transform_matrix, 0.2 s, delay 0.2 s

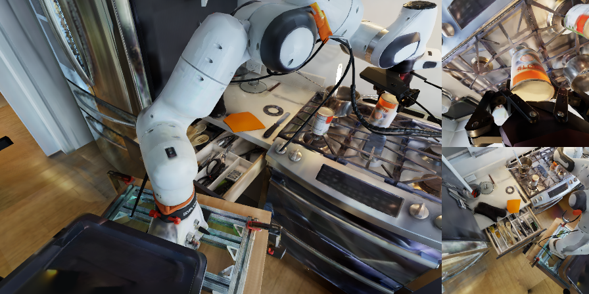R 528 -616 269, 22 -26 -94, 77 63 0, 75. Camera -344 -251 706, 71 23 -67, 31 -95 0
matrix: -0.594 0.773 0.221 0.528 0.727 0.634 -0.262 -0.616 -0.343 0.005 -0.939 0.269; gripper: 0.075

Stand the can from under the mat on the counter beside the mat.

matrix: -0.692 0.676 0.253 0.573 0.637 0.737 -0.226 -0.516 -0.340 0.005 -0.941 0.271; gripper: 0.034
